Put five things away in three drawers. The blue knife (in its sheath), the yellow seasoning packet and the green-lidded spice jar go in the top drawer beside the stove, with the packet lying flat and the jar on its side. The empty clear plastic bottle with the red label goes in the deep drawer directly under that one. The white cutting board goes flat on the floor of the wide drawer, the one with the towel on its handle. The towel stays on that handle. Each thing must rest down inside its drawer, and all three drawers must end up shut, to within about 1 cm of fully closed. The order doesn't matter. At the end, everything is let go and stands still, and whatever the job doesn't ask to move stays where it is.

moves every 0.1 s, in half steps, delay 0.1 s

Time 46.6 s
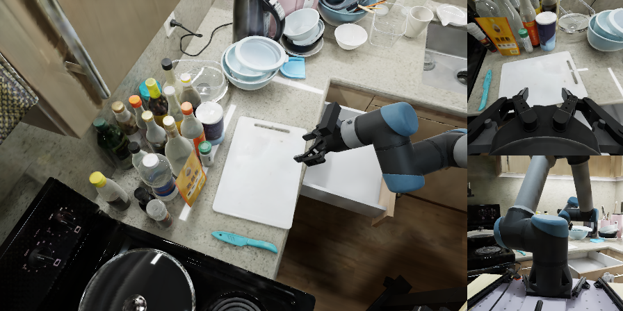C562 R540696354441579519540508591075

R402486486510482496500
R431492489506488497500
R469500493503494500500
R482502495
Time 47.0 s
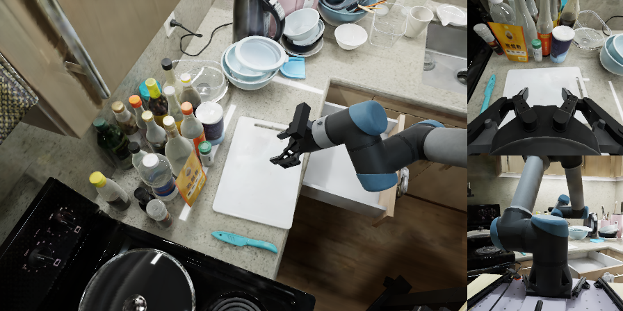C562 R524692352441579518530500595075

R495504497
R496504498
R496504498
R496504498
R496504498
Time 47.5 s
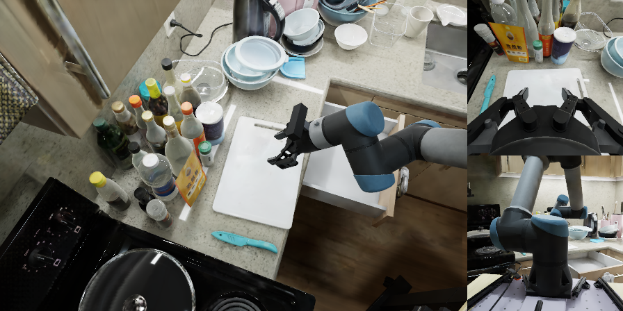C562 R523693352441579519530500595075

hold
hold
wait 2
R490508504499500499510
R478516506499500499510
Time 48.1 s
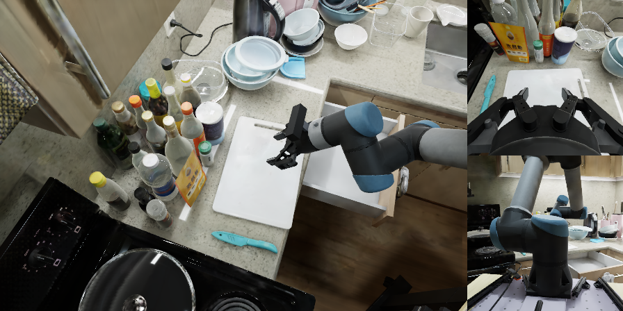C562 R522693352441579518530500596075

R448540517499498496510
R427558523
R401578530499496493500
R395584530497496494500
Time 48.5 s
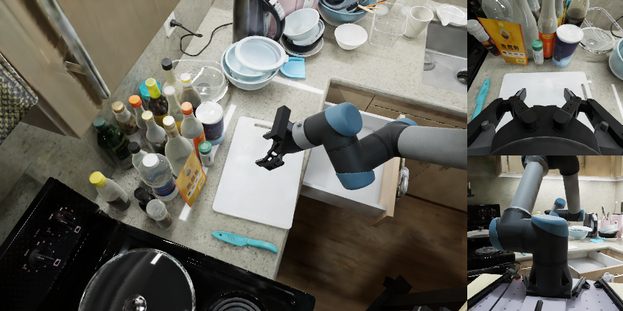C562 R512700355442580517528500596085

R392586532498494491500
R396584531497496494500
R415578525497496494500
R435572518
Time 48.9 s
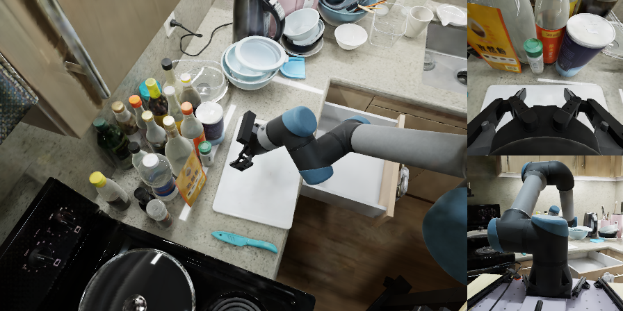C562 R493715361445582514525500597085

R461560511
R471552507
R483536505
R486526505
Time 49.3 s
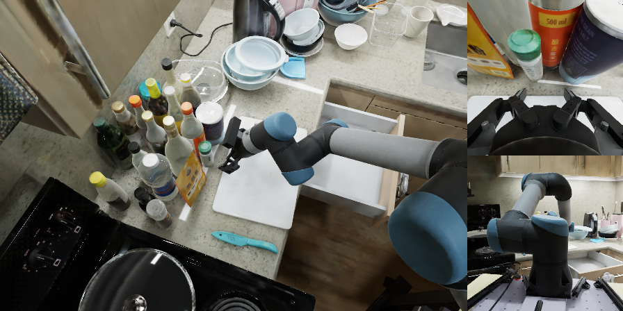C562 R485725363446583513525500597085

R503514500
R517508495
R540502488
R555498486
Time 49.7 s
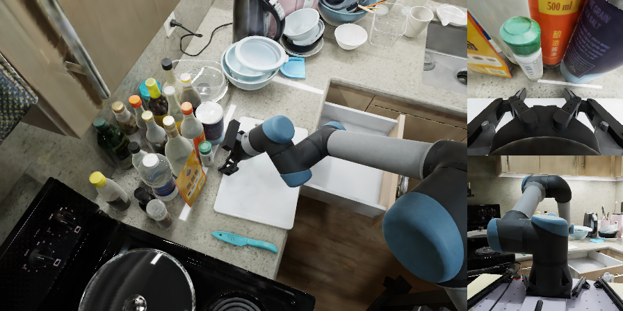C562 R486728362446583513525500597085

R565498485
R566498487
R553498490
R541496492
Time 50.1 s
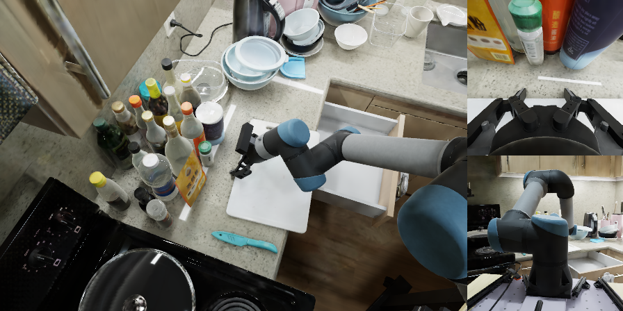C562 R496728360446583513525500597085

R521498497
R513496499
R504498502
R504498502
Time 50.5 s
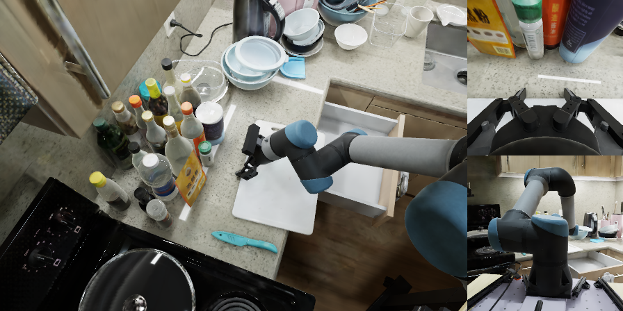C562 R500728359446583513525501597085

R503498500
R503498500
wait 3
R501484501
R499468501
R504438502499502501500
R510420502496504504500
R552422501481514515500
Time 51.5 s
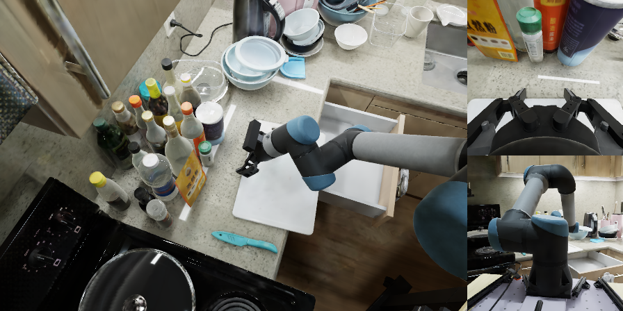C562 R500721359446583513525501597085

R591438502466522525500
R627454504453530531500
R634454506450532534500
R637464506444532531500
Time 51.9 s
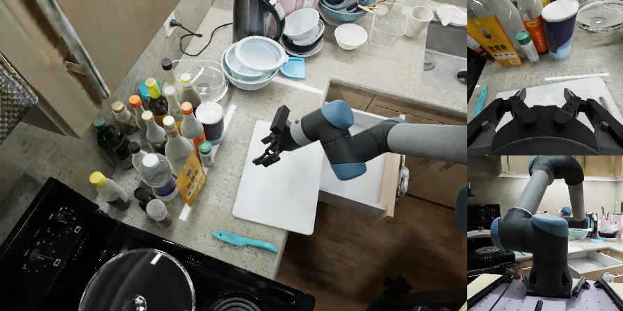C562 R517710360435576505536525590085

R634470503442528528500
R627482504434522519500
R623486503431518513500
R613498503427512506500
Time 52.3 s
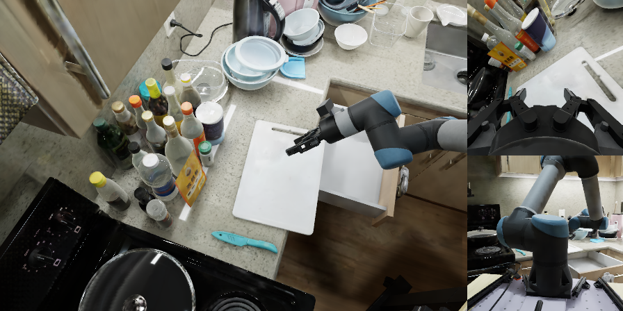C562 R541706360424564490543562566085

R607502503428508503500
R599508505428504500500
R599512505428504500500
R596514505429502499500
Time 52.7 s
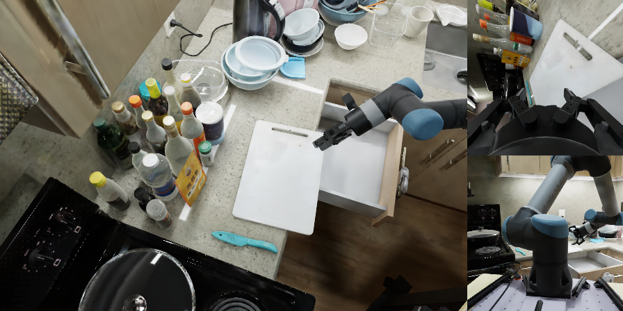C562 R560706360422553466545585529085

R599516505426502499500
R576514504442500498500
R554512503459500499500
R523508501483500499500
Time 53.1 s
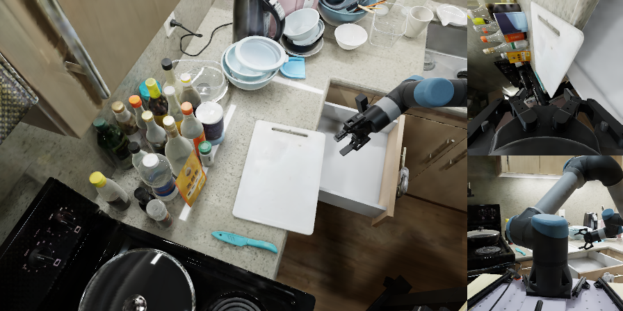C562 R576708361422536449545589493085

R508506500493500501500
R500504500
hold
hold
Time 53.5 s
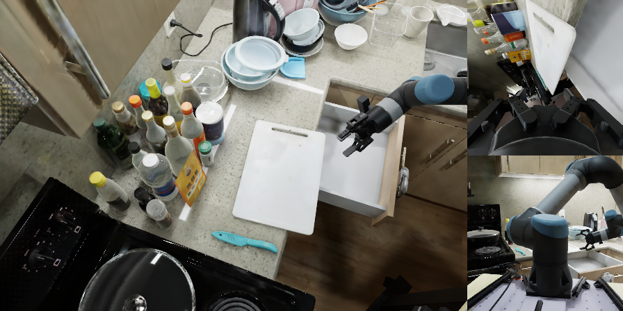C562 R578708361422533447545588488085

hold
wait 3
R496514490501500504460
R491524481502500509460
R482550459505498520460
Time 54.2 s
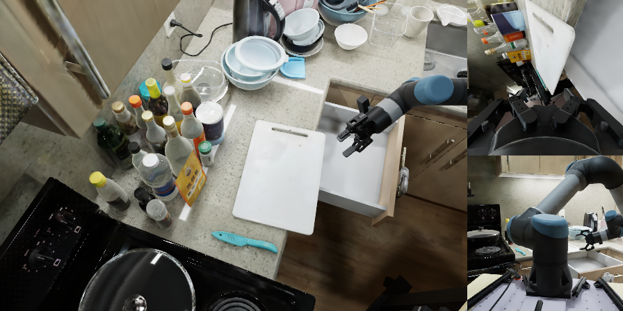C562 R578710360421532447544589489077

R476568446506498527465
R472572442507498529480
R473562449506498524491
R469540471503498516500
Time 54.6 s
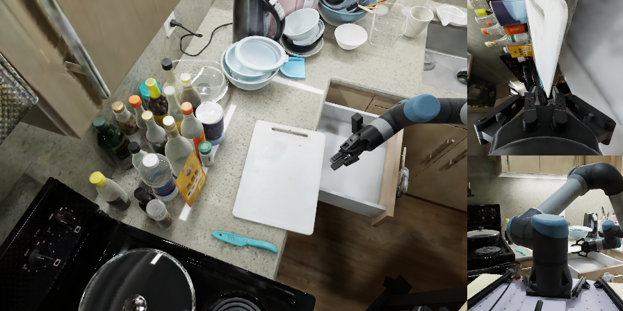C562 R574721352418522447530595492036

R464528490502498509500
R459516505
R457512506
R460510506
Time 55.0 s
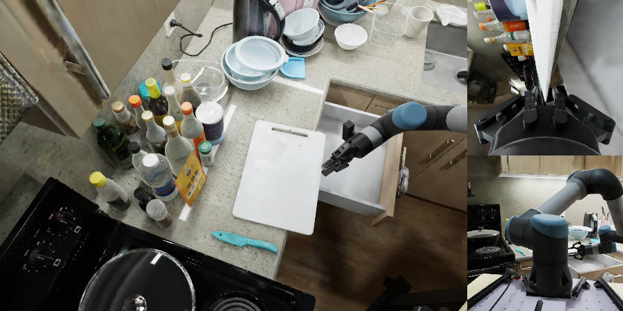C562 R568725350417518447525597494035

R463510506
R480508505
R490504501
hold
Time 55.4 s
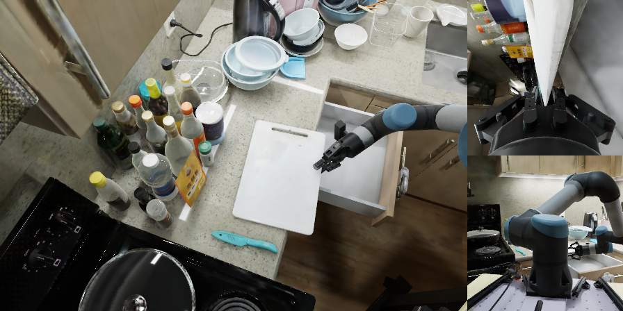C562 R562727352417518447525597494035

hold
hold
R500500500499500499465
R500500500499500499465
R500500500500500500465
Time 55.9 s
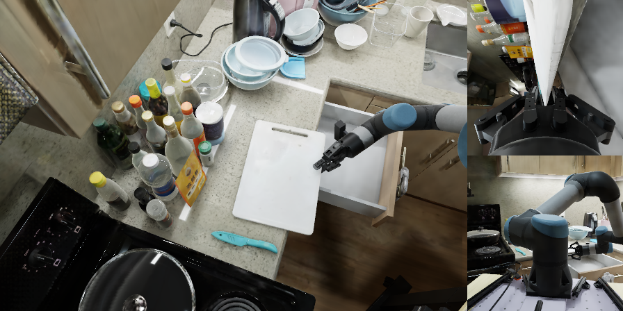C562 R562727352417518447525597494028

R500500500500500500480
R500500500500500500485
R500500500500500500485
R500500500500500500485
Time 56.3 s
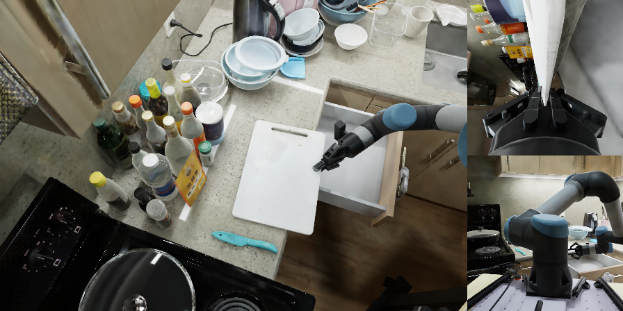C562 R562727352417518447525597494015

hold
hold
hold
hold
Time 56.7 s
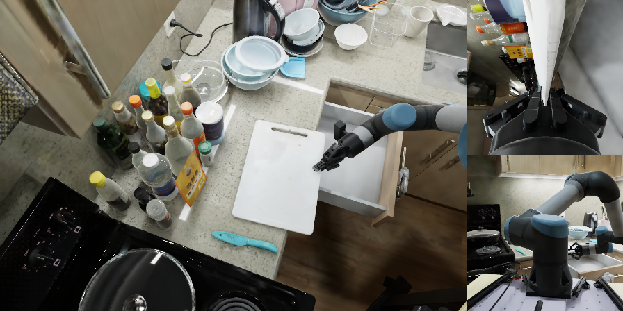C562 R562727352417518447525596494015

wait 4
R500490500
R500480500
R500456500500500503490
R500440500
R504426499501502501490
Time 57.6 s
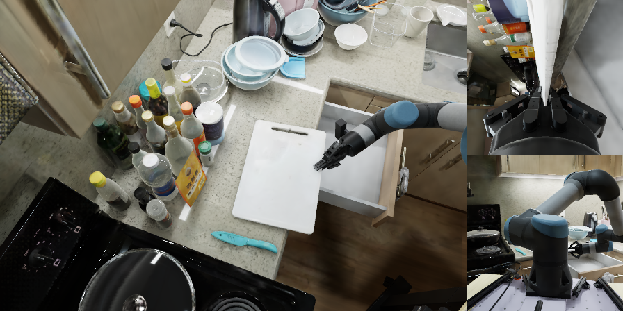C562 R562723351417518447525597494013

R509422498503504500488
R525416491504508496490
R536412489506510495491
R543416488505510493492
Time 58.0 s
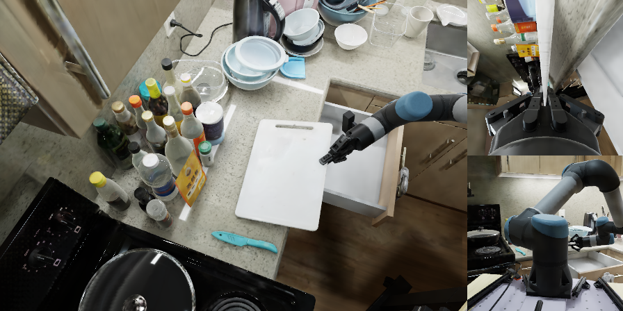C562 R564710350416519449525597494008

R539420492505510493492
R527442494503508495492
R519458497504506496492
R508480500
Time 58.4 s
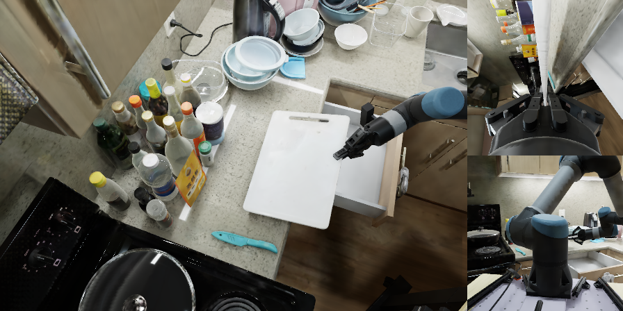C562 R570698348414523454529596495008

R504488502
R503494503
R503494503
R501496501
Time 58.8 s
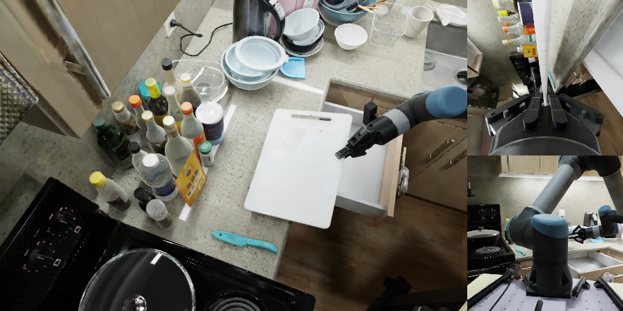C562 R571696348414524455529595495008

hold
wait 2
R504498502500508500492
R507498502501516499492
R517498501503536497492
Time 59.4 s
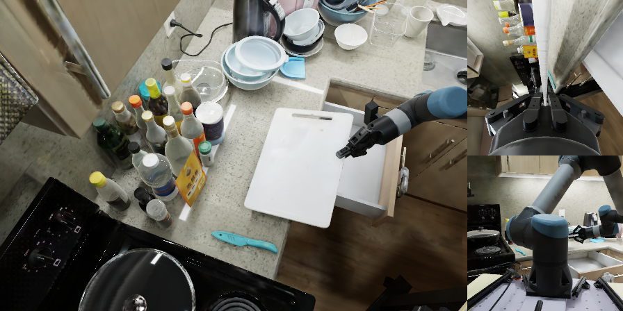C562 R572696348413524457529595495008

R524498503506548497492
R528496504506554497492
R527494506506550497492
R522496504504542499492
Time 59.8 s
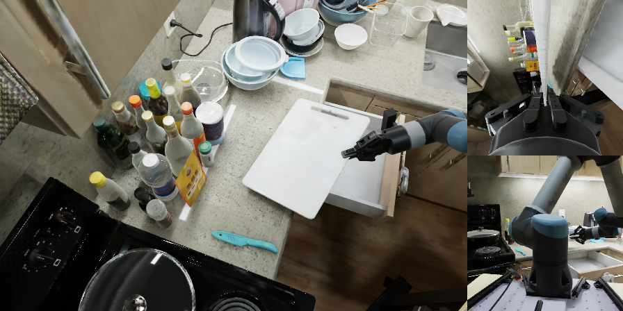C562 R576696349405527484529595490008

R520496504503538500492
R517498504503532500492
R515498502503530500492
R515500502503528500492
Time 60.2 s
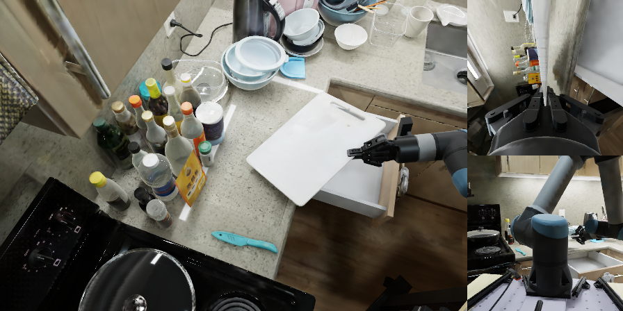C562 R579695349404528507527595486008

R515502502503530500492
R517502501501530499492
R518504500501532499492
R520502501501536499492
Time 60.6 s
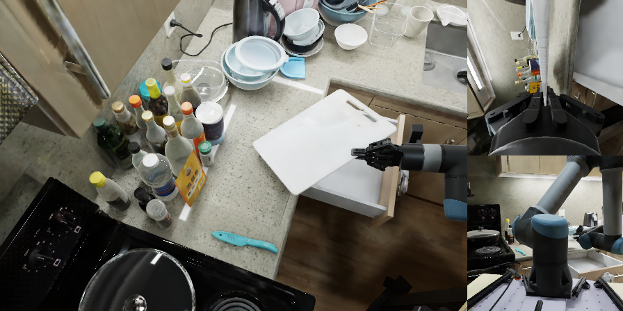C562 R582694350407528525525596484008

R523504501503542500492
R530502500504552499492
R535502501506560497492
R543502500507570496492
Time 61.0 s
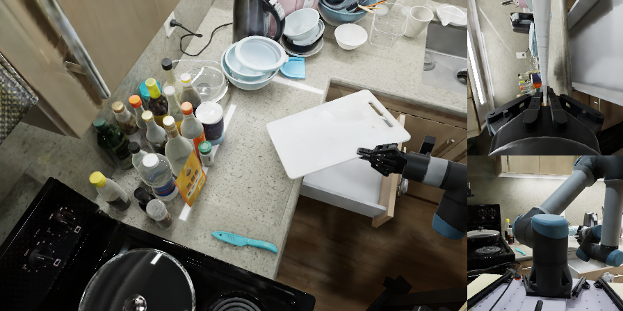C562 R587694350418528550521596480008

R544502501507574496492
R555508499506570489492
R562512498504562480492
R578524497500552467492
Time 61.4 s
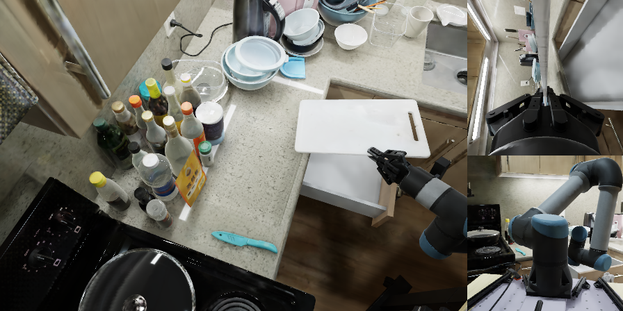C562 R596694350449528581516596477008

R581532497499546460492
R566548502499526460492
R544562507499512466492
R512584513500488473492
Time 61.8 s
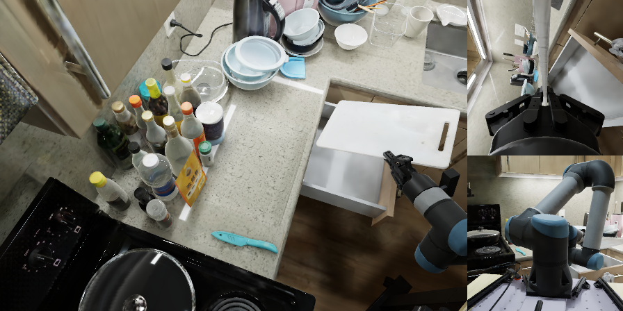C562 R608701350478536590531591471008

R493596519501478477492
R470592524501472483492
R459580523501478489492
R442558525500488494492
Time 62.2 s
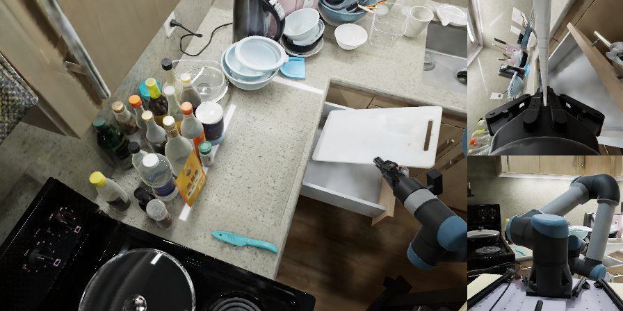C562 R607716354472540587545586476008

R432546526501494499492
R422534530
R422534527
R426532526
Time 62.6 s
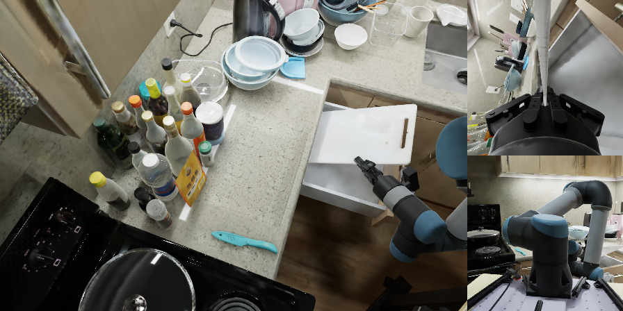C562 R595724359469540586548585478008

R435530521
R447526518
R455524516499502501492
R480528507486508502492
